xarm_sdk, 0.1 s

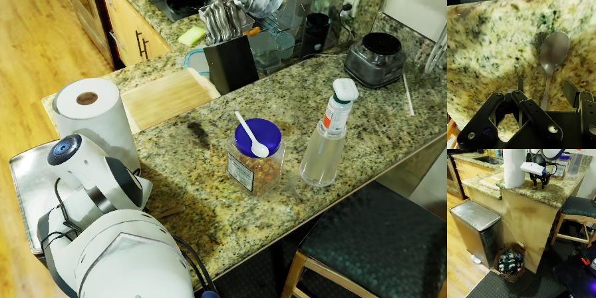R 603 151 17, 11 -27 -96, 93 38 0, 61. Camera 150 -5 825, 64 -4 -77, -7 -100 0
arm.set_servo_cartesian([602.7, 150.9, 17.0, 179.8, 17.2, 112.1])
arm.set_gripper_position(587)

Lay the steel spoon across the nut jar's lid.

arm.set_servo_cartesian([609.0, 152.2, 17.3, 180.0, 17.2, 111.3])
arm.set_gripper_position(581)
